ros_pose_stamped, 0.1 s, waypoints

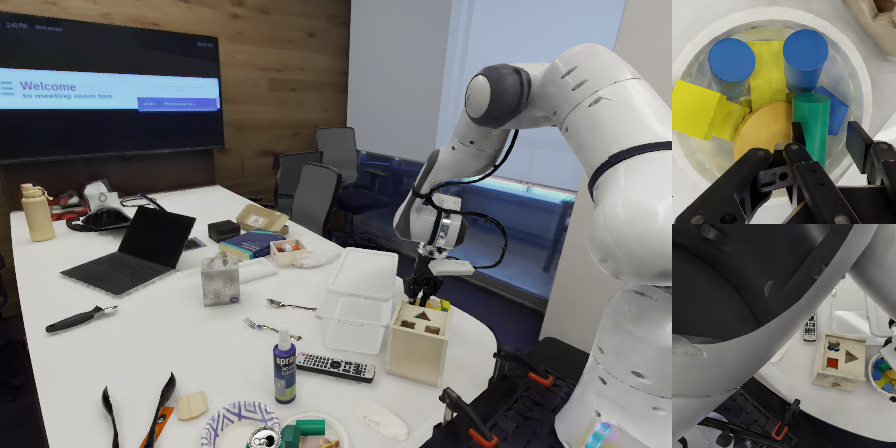R 533 -253 78, 5 15 -99, 29 94 16, 37. Camera -31 578 669, 71 -62 -33, -65 -76 3
pose: {position: {x: 0.5326, y: -0.2527, z: 0.0779}, orientation: {x: 0.149, y: 0.986, z: 0.078, w: 0.015}}
gripper: {position: 0.0371}

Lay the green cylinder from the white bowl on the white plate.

pose: {position: {x: 0.5322, y: -0.2569, z: 0.0704}, orientation: {x: 0.154, y: 0.986, z: 0.062, w: 0.004}}
gripper: {position: 0.0370}
